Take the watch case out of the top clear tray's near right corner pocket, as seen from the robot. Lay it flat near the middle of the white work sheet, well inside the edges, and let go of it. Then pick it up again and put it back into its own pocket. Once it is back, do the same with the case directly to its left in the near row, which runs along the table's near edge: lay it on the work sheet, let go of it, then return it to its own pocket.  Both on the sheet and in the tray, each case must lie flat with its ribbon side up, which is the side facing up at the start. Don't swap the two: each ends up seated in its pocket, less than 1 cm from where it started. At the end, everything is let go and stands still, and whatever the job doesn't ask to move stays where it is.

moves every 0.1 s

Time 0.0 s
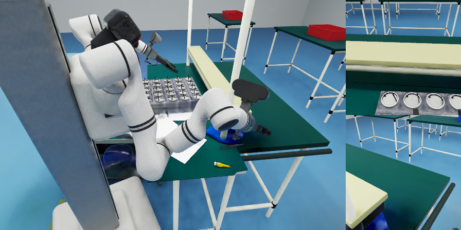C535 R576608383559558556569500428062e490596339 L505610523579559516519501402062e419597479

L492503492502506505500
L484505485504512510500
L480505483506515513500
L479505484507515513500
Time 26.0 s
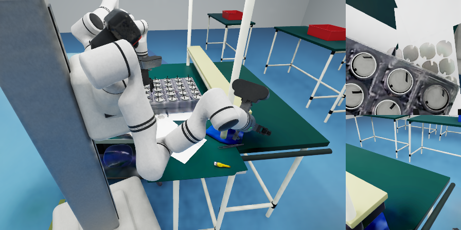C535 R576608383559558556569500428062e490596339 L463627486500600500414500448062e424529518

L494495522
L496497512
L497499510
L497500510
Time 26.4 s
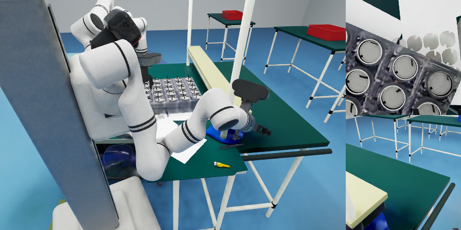C535 R576608383559558556569500428062e490596339 L461626491500600500415500448062e419526517

L496500511
L497500508
L498500507
L498500507e492503500
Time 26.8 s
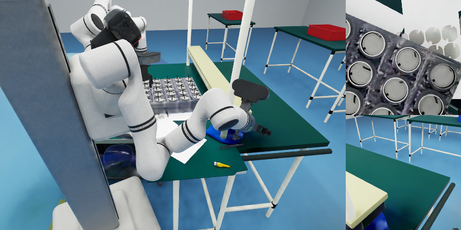C535 R576608383559558556569500428062e490596339 L461626495501600500415501448062e417525517

L497500507e492503500
L495501507
L497501504
L499501502
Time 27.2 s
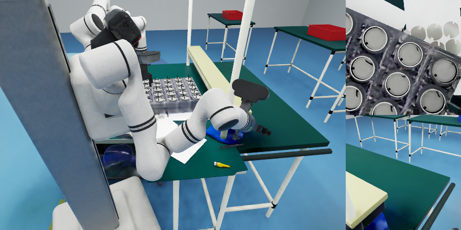C535 R576608383559558556569500428062e490596339 L460626497500600500415500447062e415526517

hold
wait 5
L500509498
L501516497
L502516496
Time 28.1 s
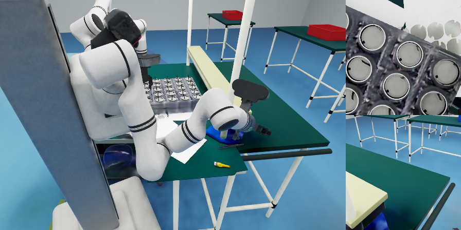C535 R576608383559558556569500428062e490596339 L460630496500600500415500447062e416528518

L502513497
L501511498
L501509499
L501508499
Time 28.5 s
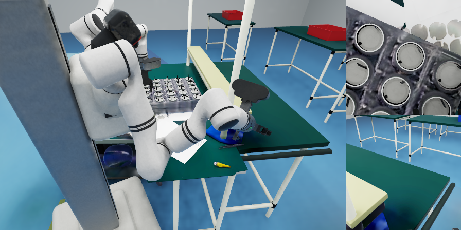C535 R576608383559558556569500428062e490596339 L461634496500600500415500447062e417532518

L500508499
L500507499
L500504500
L501504500
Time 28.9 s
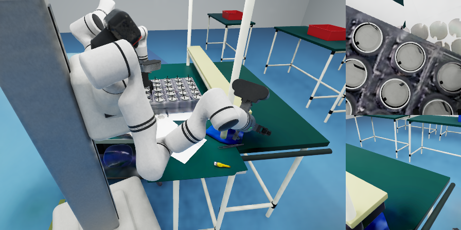C535 R576608383559558556569500428062e490596339 L461637496500600500415500447062e417534518

L500504500
L500503500500499500482
L500501500500499500482
L500500500500500500488
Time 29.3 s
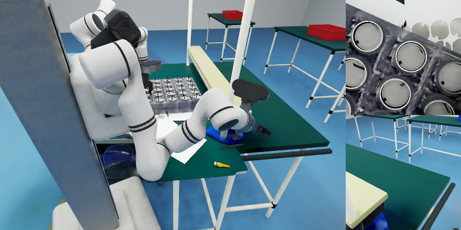C535 R576608383559558556569500428062e490596339 L461637496500600500415500447047e417535518

hold
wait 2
L500500500500500499507
hold
hold
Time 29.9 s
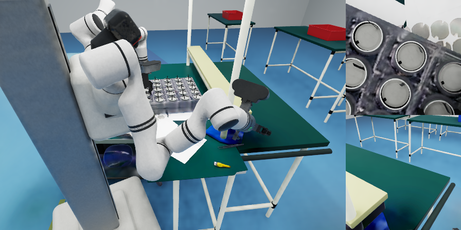C535 R576608383559558556569500428062e490596339 L461637496501600500415501447047e417534518

hold
hold
L500493500500500500490
L500486500
L502476498
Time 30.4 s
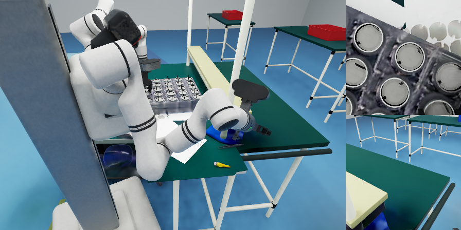C535 R576608383559558556569500428062e490596339 L460634495500600499416500446047e417532518

L505469495
L510473487
L513479481
L517488474
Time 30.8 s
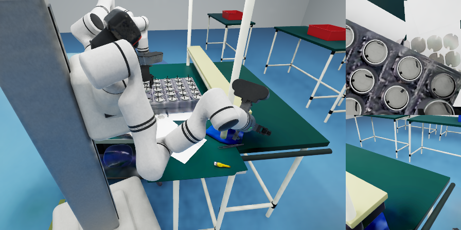C535 R576608383559558556569500428062e490596339 L464624489500600500416500445047e422528517

L519494471
L518498469
L519499469e539517493
L518500469e539517491
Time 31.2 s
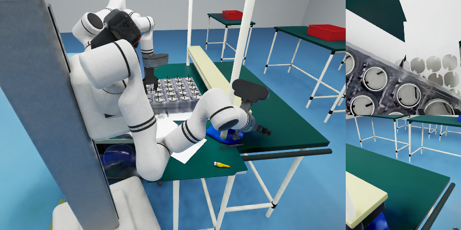C535 R576608383559558556569500428062e490596339 L471624478500600500416500445047e436532516

L519500469
L519501470
L519502470
L518504469
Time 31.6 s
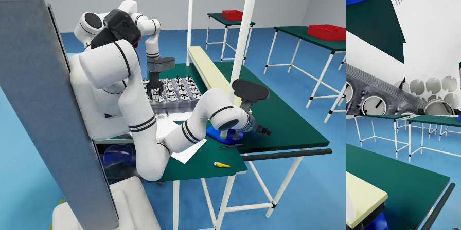C535 R576608383559558556569500428062e490596339 L479625466500600500416500445047e450536510

L518505469
L517507470
L517509471
L516510471
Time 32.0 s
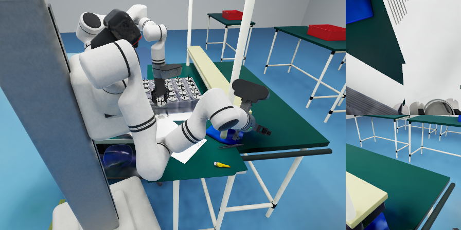C535 R576608383559558556569500428062e490596339 L486628455500600500416500446047e462540501

L516510470e524516473
L516511470e523517472
L516512470
L516511471
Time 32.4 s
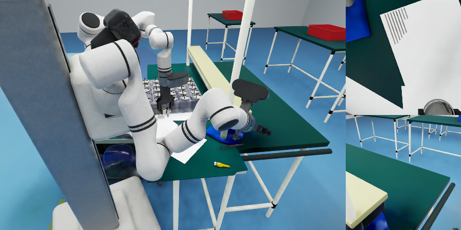C535 R576608383559558556569500428062e490596339 L493633444500600500416500446047e471546491

L516511470
L515511470
L515511470
L515511470
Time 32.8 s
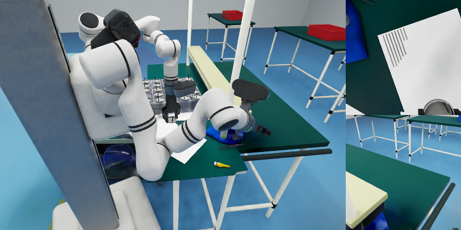C535 R576608383559558556569500428062e490596339 L499637432500600500416500446047e476549479

L515511470
L515512470
L515513471
L511517475
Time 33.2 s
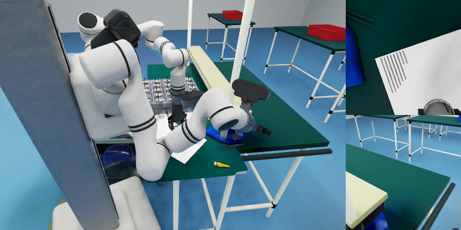C535 R576608383559558556569500428062e490596339 L506643422501600500416500446047e480552467

L508518479
L505515485
L503513491
L502513496
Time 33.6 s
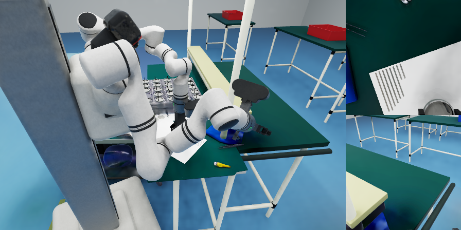C535 R576608383559558556569500428062e490596339 L508649417501600500416500446047e480555460

L501511497
L500509498
L499508498
L500508499
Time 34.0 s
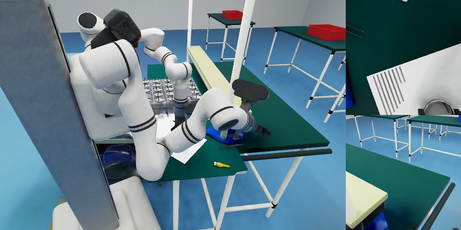C535 R576608383559558556569500428062e490596339 L509653416501600500415501447047e480557458

L500508499e501497494
L500505500e502494495
L502501498
L503502500
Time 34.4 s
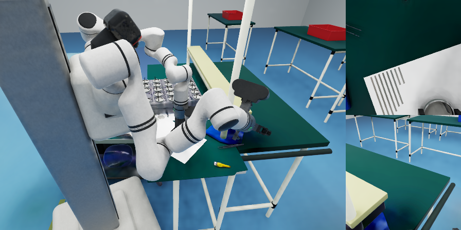C535 R576608383559558556569500428062e490596339 L508655416500600500416500446047e480556458

L501502500
hold
hold
hold
L500500500500500500516
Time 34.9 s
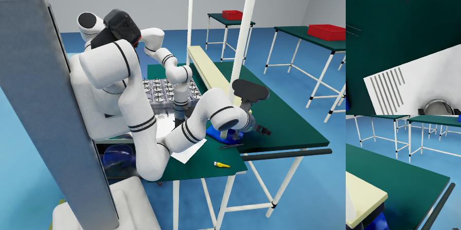C535 R576608383559558556569500428062e490596339 L508655416500600500416500446048e480556457

L500500500500500500516
L500499500500500500512
hold
hold
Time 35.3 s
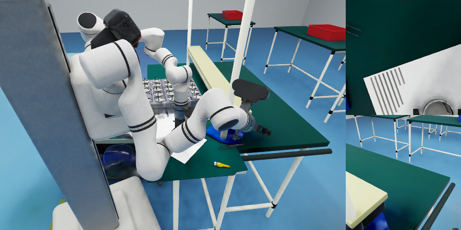C535 R576608383559558556569500428062e490596339 L508655416500600500416500446062e480556457

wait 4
L500494500
L500488500
L501477500
L501470501
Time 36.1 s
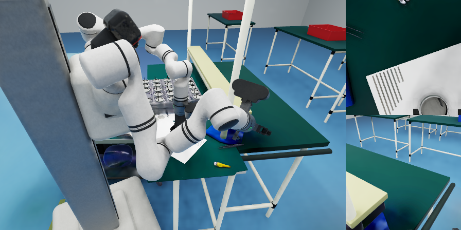C535 R576608383559558556569500428062e490596339 L508649416500600500415500447062e481553458

L502480501
L502494502
hold
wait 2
L500508500
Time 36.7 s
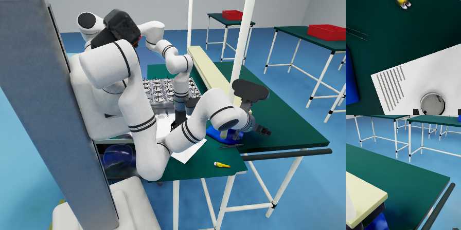C535 R576608383559558556569500428062e490596339 L509646416501600500416500446062e481551459

L500515500
L499515499
L498513500
L499511500
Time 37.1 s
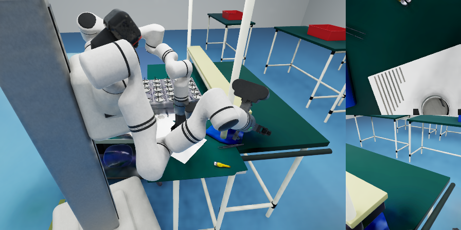C535 R576608383559558556569500428062e490596339 L509650416501600500415501447062e481553458

L499510500
L499509499e500500495
L499509500e500499495
L501506499
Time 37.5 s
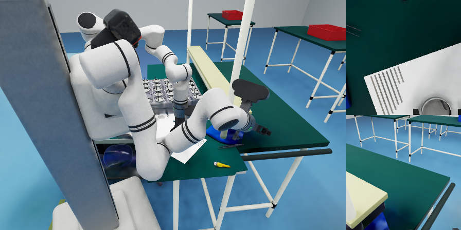C535 R576608383559558556569500428062e490596339 L508654416500600500416500447062e481554457

L502505500
L500506499
L500504499500500501482
L499503500500500501482
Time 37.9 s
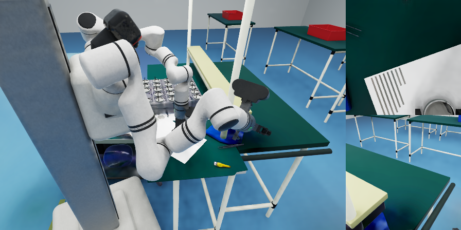C535 R576608383559558556569500428062e490596339 L509655416500600500415500447052e480554457

L499501499500500500488
hold
hold
hold
L499501500500500500507
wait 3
L500493500500500500490
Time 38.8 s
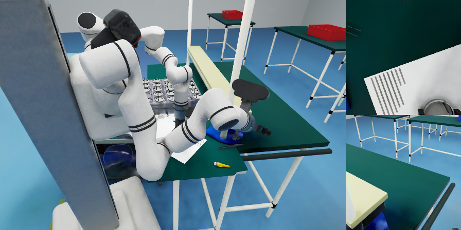C535 R576608383559558556569500428062e490596339 L508655416500600500415500447047e480554457

L500486500
L499476505
L498470510
L495471518
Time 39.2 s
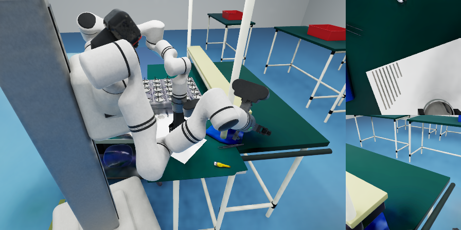C535 R576608383559558556569500428062e490596339 L506646418500600500415500447047e481549462

L492475524
L489481529
L489485530
L487487531
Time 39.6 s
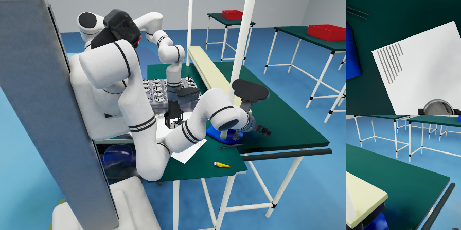C535 R576608383559558556569500428062e490596339 L500639427500600500415500448047e479544474

L487487532
L487487532
L487487531
L486487530
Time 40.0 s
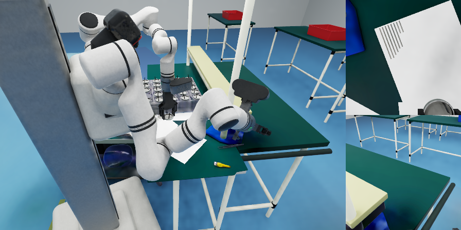C535 R576608383559558556569500428062e490596339 L494634439500600500415500448047e474540486

L486488531
L486488531e480496529
L486487531e479497528
L486488532
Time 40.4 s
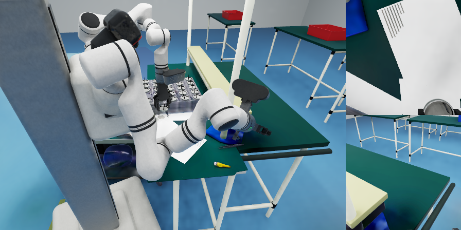C535 R576608383559558556569500428062e490596339 L487629450500600500415500448047e466537497

L486488531
L485489531
L484490532
L484491532
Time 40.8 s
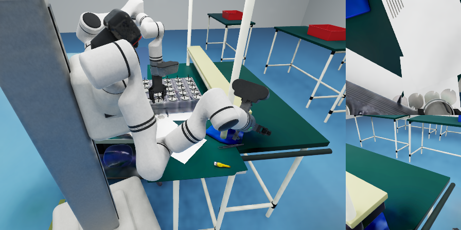C535 R576608383559558556569500428062e490596339 L481625461500600500415500448047e456534506

L485493532
L484495532
L483497532
L483498532e463499515
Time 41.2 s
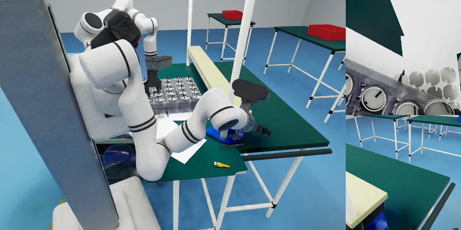C535 R576608383559558556569500428062e490596339 L474623473500600500414500448047e442530513

L483499532e463499513
L481501533
L482500532
L482501531
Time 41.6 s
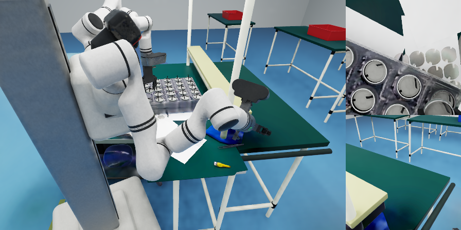C535 R576608383559558556569500428062e490596339 L467624485500600500414500448047e428529517

L482503531
L485510526
L489515521
L492515515
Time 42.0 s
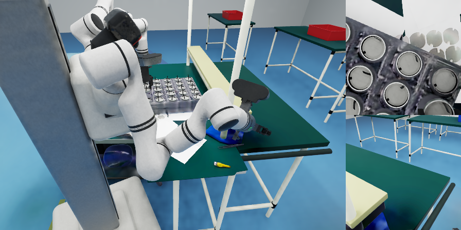C535 R576608383559558556569500428062e490596339 L462628494500600500415500448047e418528518

L496513509
L498513504
L499512501e499514502
L500510502e499513501
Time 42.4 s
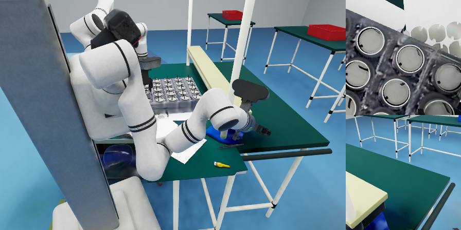C535 R576608383559558556569500428062e490596339 L461633495500600500415500447047e417532518

L499508502
L499507502
L499507502
L500505502
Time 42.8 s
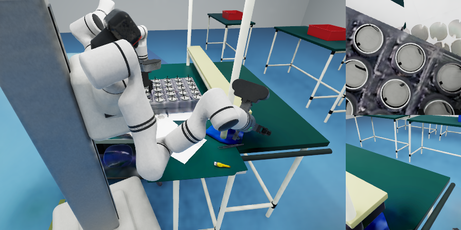C535 R576608383559558556569500428062e490596339 L461636495500600500415500447047e417534518

L500504501
L500504501
L500503501
L500502502
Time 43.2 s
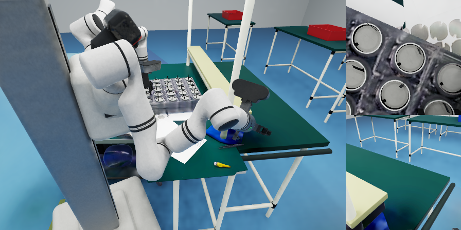C535 R576608383559558556569500428062e490596339 L461637495500600500415500447047e417535518

L500501502
hold
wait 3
L500500501500500500516
L500499501500500500516
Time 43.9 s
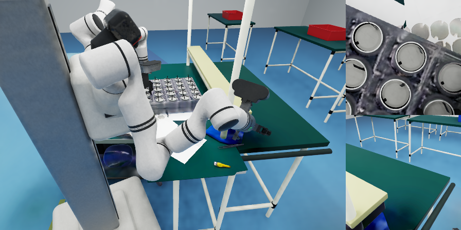C535 R576608383559558556569500428062e490596339 L461637496500600500415500447055e417536518

L500499500500500500512
hold
L500494500
L500488500
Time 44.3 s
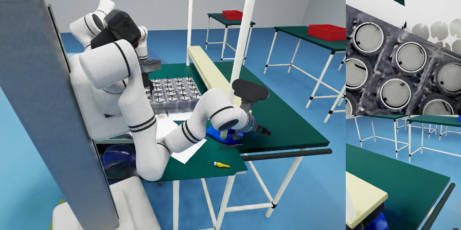C535 R576608383559558556569500428062e490596339 L461636496500600500416500447062e417534518

L500476500
L501467501
L501464502
L499464502
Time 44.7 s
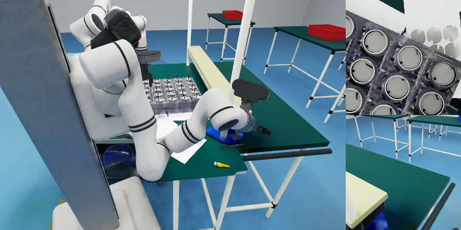C535 R576608383559558556569500428062e490596339 L461623495500600499415500447062e415526517

L500478501
L500493502
hold
hold
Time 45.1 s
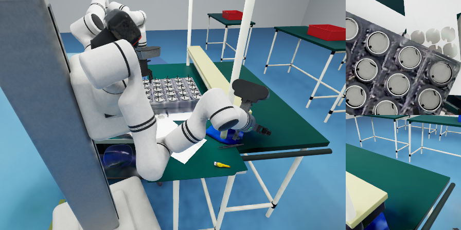C535 R576608383559558556569500428062e490596339 L461620496500600500415500447062e414523517

hold
hold
hold
hold
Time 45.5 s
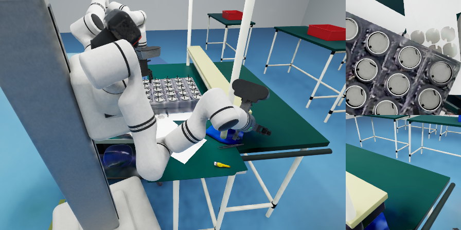C535 R576608383559558556569500428062e490596339 L461620496500600500415500447062e415523517

hold
hold
hold
hold
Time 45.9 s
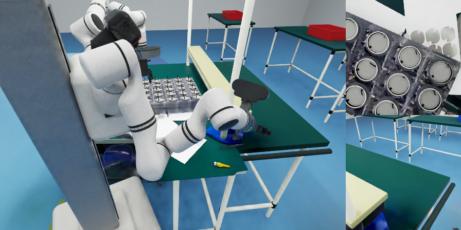C535 R576608383559558556569500428062e490596339 L461620496500600500415500447062e415523517

hold
hold
hold
hold
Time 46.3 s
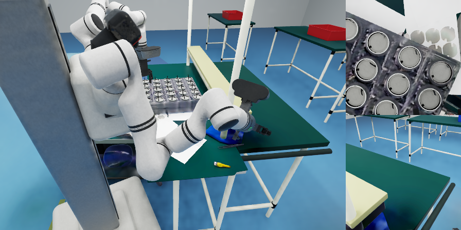C535 R576608383559558556569500428062e490596339 L461620496500600500415500447062e415523517

done
